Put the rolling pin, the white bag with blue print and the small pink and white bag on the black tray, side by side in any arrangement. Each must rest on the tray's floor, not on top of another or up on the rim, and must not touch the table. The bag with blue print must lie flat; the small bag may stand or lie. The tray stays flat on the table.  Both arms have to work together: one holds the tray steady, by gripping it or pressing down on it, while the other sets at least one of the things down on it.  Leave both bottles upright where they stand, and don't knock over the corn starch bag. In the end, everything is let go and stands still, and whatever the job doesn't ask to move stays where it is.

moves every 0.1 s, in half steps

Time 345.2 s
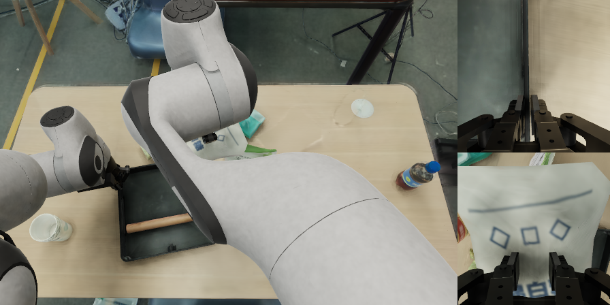C568 R484654325497600495529496404026e533566220 L411717313504598483402500482006e425571243

R431470459509516494490
R429472458509518494490
R431472461509518494490
R431480461509512494490
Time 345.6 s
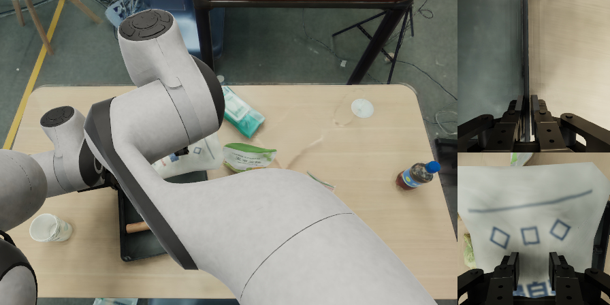C568 R469654318497600495521496402026e530566219 L411717313504598483402500482006e425571243

R430488463511508494490
R431496467511506494490
R440518473509504494490
R449538481509502496490
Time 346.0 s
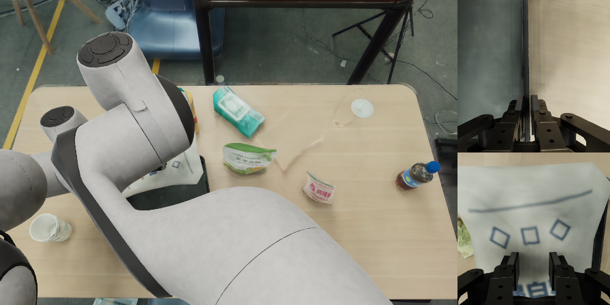C568 R458657311498600496519496402026e527566218 L411717313504598483402500482006e425571243

R459550489509502496490
R475564501509502496490
R490572508509502496490
R498574512509502496490
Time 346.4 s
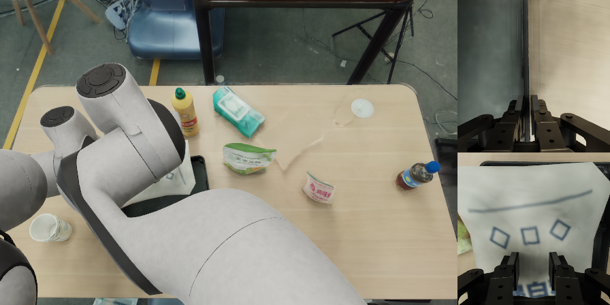C568 R453669308498600496518496402026e524568221 L411717313504598483402500482006e425571243

R501576513509502496490
R503574513509502496490
R501572513509502496490
R501572513509502496490
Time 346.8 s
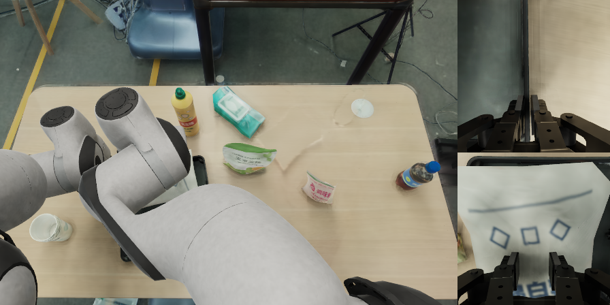C568 R454684308498600495518496402026e522572225 L411717313504598483402500482006e425571243

R501572513509500496490
R501568513511500496490
R501546515511500496490
R501534515509500496490
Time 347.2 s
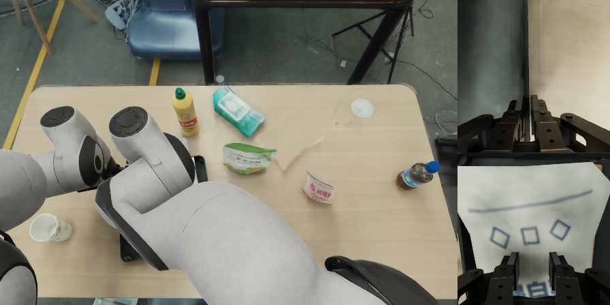C568 R454697308499600496518496402026e520576230 L411717313504598483402500482006e425571243

R501524515509500498490
R501518516511502498490
R501514516511500496490
R503510517509500496490
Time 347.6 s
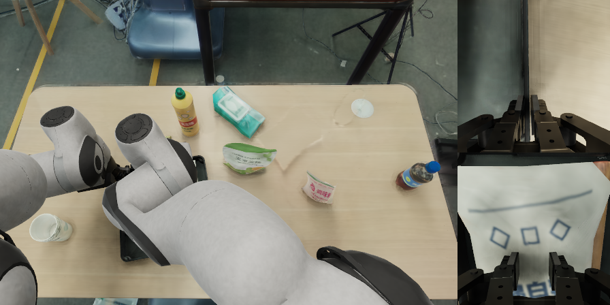C568 R454703308498600496518496402026e519578232 L411717313504598483402500482006e425571243

R501506515509500496490
R501502516509500496490
R499500516511500496490
R499500516511500496490
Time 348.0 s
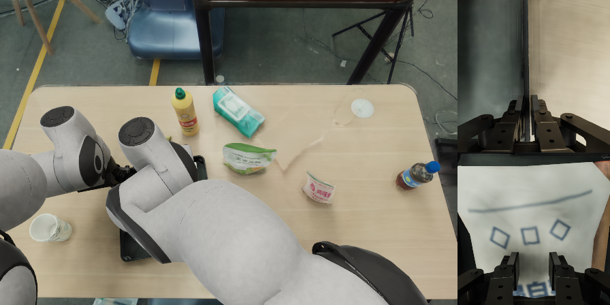C568 R454706308499600495518496402026e518579233 L411717313504598483402500482006e425571243

R499500516511500496490
R499496516509500496490
R501490515509500496490
R501484516509500496490
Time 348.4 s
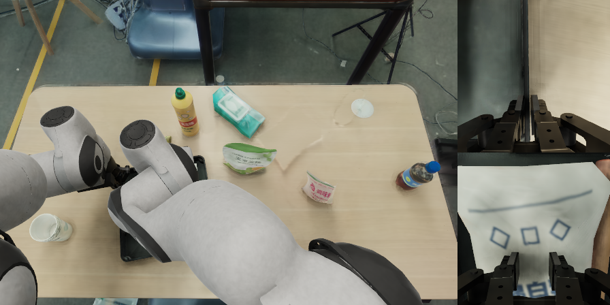C568 R454708308499600495518496402026e517580234 L411717313504598483402500482006e425571243

R498480518511500498490
R498480518511500498490
R499480516511500498490
R499482512507500497490
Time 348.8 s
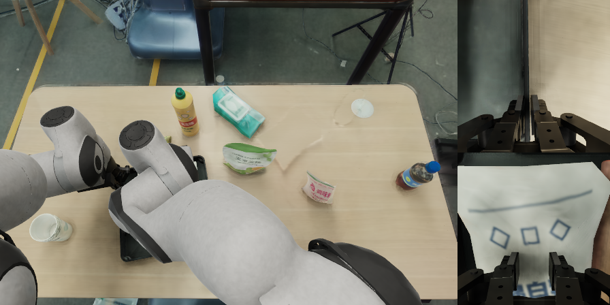C568 R454708309499600498518498402026e517580234 L411717313504598483402500482006e425571243

R501482506
R501484504
R502488502
R504492499
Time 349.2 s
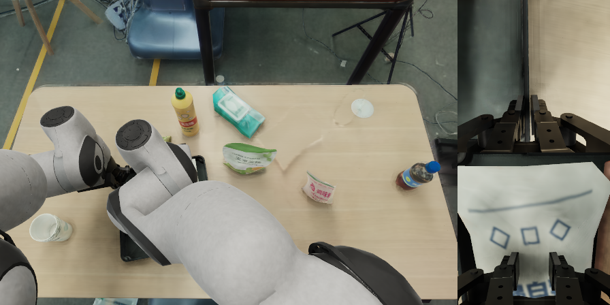C568 R453706310499600500518500402026e517580233 L411717313504598483402500482006e425571243

R505498497
R505502495
R503504495
R503502496
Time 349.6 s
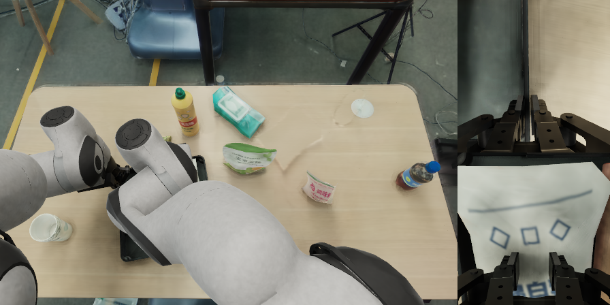C568 R454706310500600500518500402026e517580233 L411717313504598483402500482006e425571243

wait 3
R494512511
R487522524
R488538526500498500490
R490554527
